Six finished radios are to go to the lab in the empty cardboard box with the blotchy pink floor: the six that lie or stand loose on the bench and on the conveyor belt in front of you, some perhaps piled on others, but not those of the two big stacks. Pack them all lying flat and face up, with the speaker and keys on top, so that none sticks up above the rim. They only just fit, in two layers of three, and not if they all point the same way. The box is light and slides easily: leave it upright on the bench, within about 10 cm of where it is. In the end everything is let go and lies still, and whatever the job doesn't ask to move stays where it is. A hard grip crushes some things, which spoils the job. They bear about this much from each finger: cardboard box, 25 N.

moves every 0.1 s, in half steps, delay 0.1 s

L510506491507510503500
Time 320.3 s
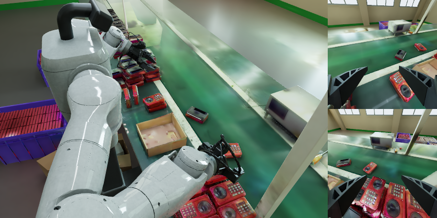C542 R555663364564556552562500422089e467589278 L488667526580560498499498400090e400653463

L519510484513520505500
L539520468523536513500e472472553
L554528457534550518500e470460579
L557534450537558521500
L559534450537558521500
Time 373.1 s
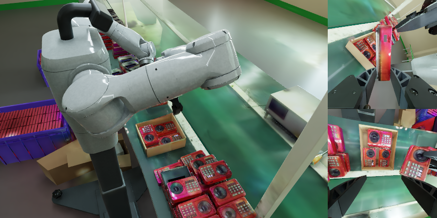C542 R509669441501597522459480589089e527565362 L484679466513549414467420450033e416596516

L559528403450456523490
L555526408452460522490
L535518434465474516490
L518514456478486511490
L511504483490492503490
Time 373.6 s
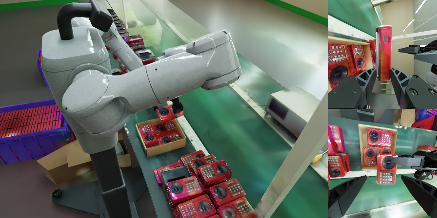C542 R509669441501597523460480589089e527565361 L499684446538518409496402479033e427608514

L503500493
L504496500
L504496502
L504496502
L504496500
L503496499
hold
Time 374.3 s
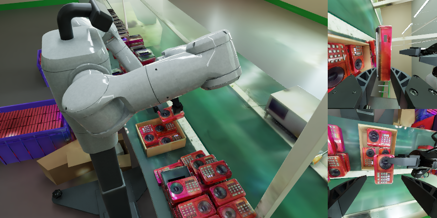C542 R509669441501597523460479589089e527565362 L499684444540516410497402482033e427610514

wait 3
R500514504
R501526509
R498546510
R498560514
R497556512
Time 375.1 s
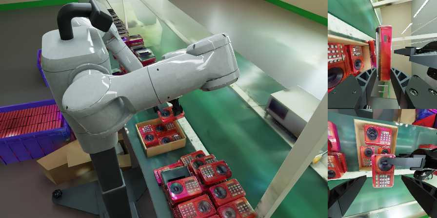C542 R509675444501597524460479589089e528569365 L500684444540515410496402482033e427610514

R498546510
R500532506
R498522504
R499510502500500500460
R500504500500500500460
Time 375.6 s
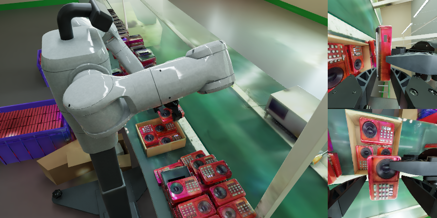C542 R509684446501597523460479589082e528574369 L500684444540515410496402482033e427610514

R500502500500500500460
R498502499500498500460
R498502499500498500460
R498502499500500500460
hold
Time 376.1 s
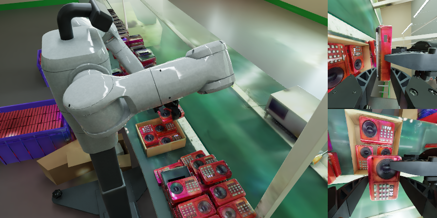C542 R509684446501597524460479589072e528575369 L500684444540515410496402482033e427610514

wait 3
L500500500500500500525
L500500500500500500525
L500500500500500500520
R501498503
R501498503
hold
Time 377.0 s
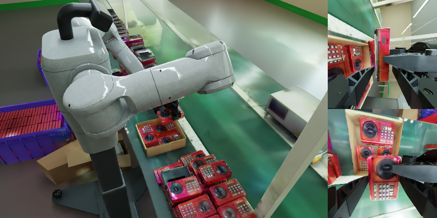C542 R509684445501597523460479589072e528575369 L500684444540515410496402482056e427610514

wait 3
L494498515
L487496527
L475496557504502500500
L464494578
R491512505492502503490 L458502593525520491500
R483524510485504509490 L451512594544538481500
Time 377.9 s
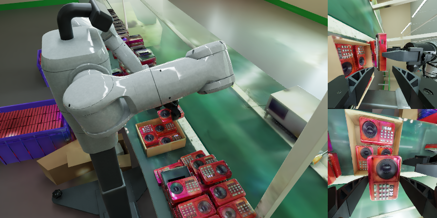C542 R509685446501597522460480589072e527576371 L493682456536518408494403478056e424606515

R467542517477504514490 L462506599549544475500
R461554523471506518490 L459508596551546475500
R467542523479504515490 L462508593551546475500
R481526516486504507490 L461506592551546475500
R491512505492502503490 L459504591551548475500
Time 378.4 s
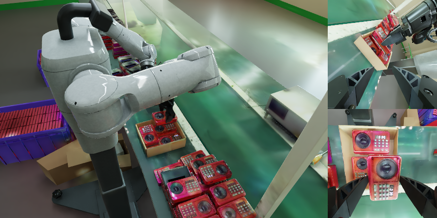C542 R502694450490599503466493594072e524585383 L480686480504555417458425448056e421597517

R496506500 L460504589549548475500
L460504589549548475500
L460506589549546475500
L460506589549546475500
L456506588550546477500
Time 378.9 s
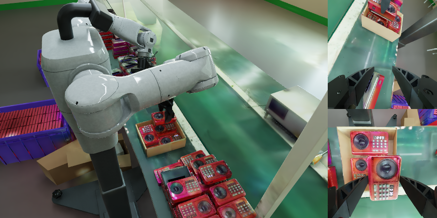C542 R501695450489599502466494594072e523586385 L469689504490588453421465450056e410590516

L457506586550546477500
L455508585548548476500
L463532565538536481500
L469556546527524487500
L475550518512514496500
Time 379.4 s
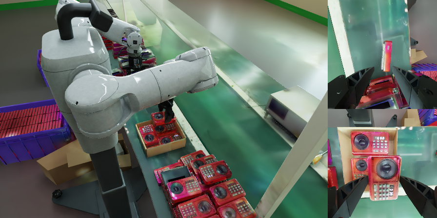C542 R501695450488599501466495594072e523586385 L460694526500600497402499479056e394589511

L483536500
L496518500
L494508500
L496502500
L496502500
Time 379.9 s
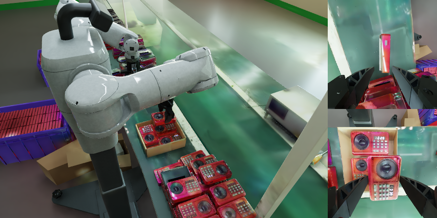C542 R501695450488599501466495594072e523586385 L458700527501600500402501482056e394589511

L495502502
L495502502
L497502501
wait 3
R500506500
R500514500
R500518500
R497518501
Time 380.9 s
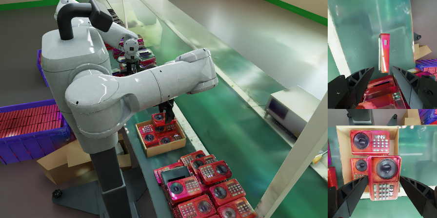C542 R501697450488599501466495594072e523588385 L457700527500600500402500482056e394589511

R500516504
R502514505
R507512505502500496490
R509510506
R504514506502498494490
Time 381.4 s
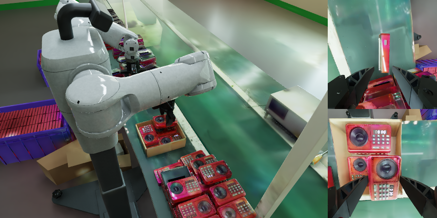C542 R503701450489599501466495594072e522590386 L457700527500600500402500482056e394589511

R498516504503498493490
R494518500503498493490
R494518500504498491490
R492518503503500493490
R493516508502500494490
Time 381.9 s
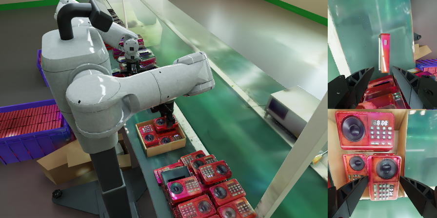C542 R503705450497600504466495594072e521592388 L457700527500600500402500482056e394589511

R494514510
R494514509
R497512507
R498512504
R497506503
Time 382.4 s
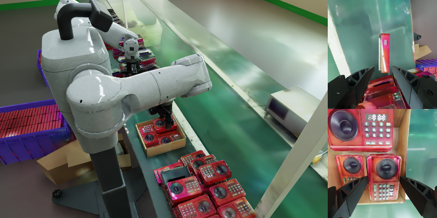C542 R503709452498600504466495594072e520594389 L457700527500600500402500482056e394589511

R500500500
hold
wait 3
R500500500500500500514 L496512498
R501500498 L494524498
L494536498
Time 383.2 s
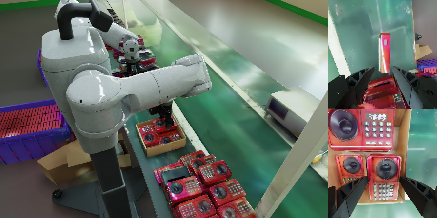C542 R503709452498600505466495594078e520594389 L457702527501600500402501482056e395589512

R500500500500500500492 L496544498
R500490500500500500491 L497534497
R500482500500500500495 L497522497
R500464500 L499510497500498500460
R500450500 L499504497499498502460
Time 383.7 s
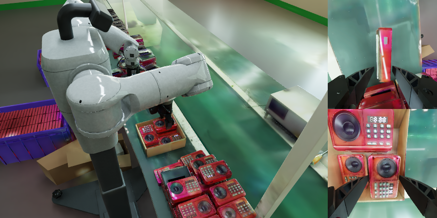C542 R503706451498600504466495594076e520592389 L457709527500600501402501482049e399590513

R501454503 L499500497498500499460
R501466503 L502500496498500499468
R500482500 L502500496498500499467
R500494500 L502500496498500499467
hold
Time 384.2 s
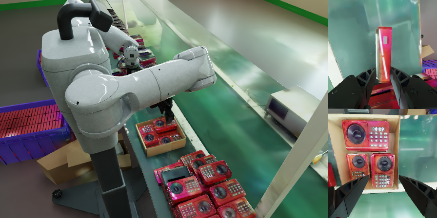C542 R503698452499600505466495594076e522586387 L457710527500600501402500482033e399590513

hold
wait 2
R509480499505500493514 L499482497
R520462499512500486514 L499464497
R538428502526500472508 L512426498498498499490
R551400501535500460500 L518398492496494500490
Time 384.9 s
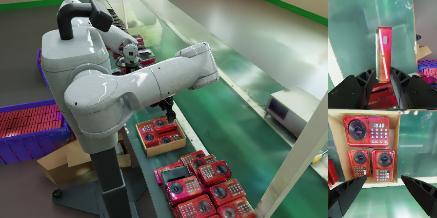C542 R506692452508599512466491594088e523582384 L455705526498600499402498482033e397589513

R550396499535498460500 L554416457476478501490
R545404496535498462500 L581444423457462504490
R532434496523498475500 L597468410449458508490
R517462494512498486500 L597482403447456509490
R510482497506500491500 L592490401445456512490
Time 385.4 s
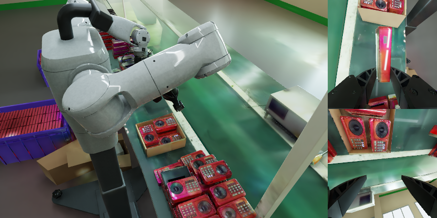C542 R518670452536585538461476589089e524566374 L471689508499593464412482457033e405589515

R501496498 L588494400443456514490
L588496400445454514490
L584498398445454514490
L585496396443456512490
L583498397443456514490
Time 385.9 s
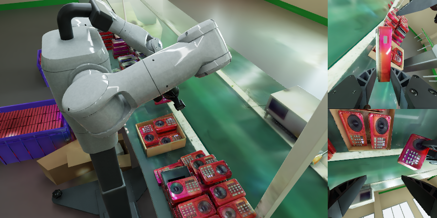C542 R519668452538584540460476589089e524565374 L496686480516563424439446443033e425595517

L577498402447458513490
L570498407452462513490
L549498433464474509490
L528500457479484504490
L516500483491492501490
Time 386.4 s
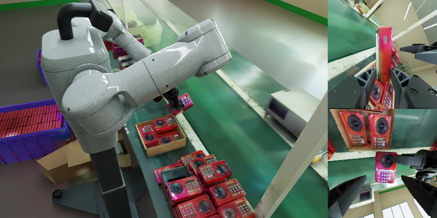C542 R519668452538584540460476589089e523565374 L514685459539531414463419454033e434605514

L505496493
L504494500
L504494502
L504494502
L504494502
L504496502
hold
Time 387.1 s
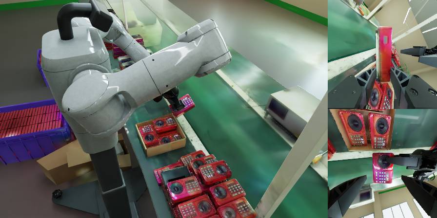C542 R519668452538584540460476589089e524565374 L515685458541529413464418456033e435607514

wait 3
R503512503
R508524507
R512540513499500502500
R514550519
R514546519
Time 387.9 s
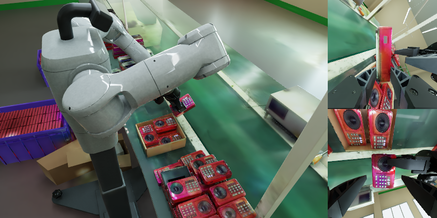C542 R521674454538584539460476589089e524568376 L515684458541529413464418456033e435607514

R513540516
R510526513
R506516507
R500508504501500503460
R497504501501500503460
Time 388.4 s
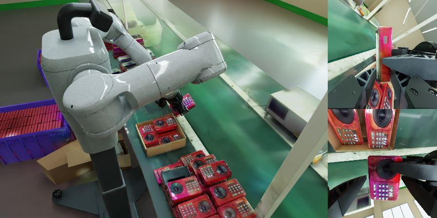C542 R524681457538584539460476589082e524574380 L515684458541529413464418456033e435607514

R500500500499500502460
R500500500500500500460
R498500499502502501460
R498500499502502501460
hold
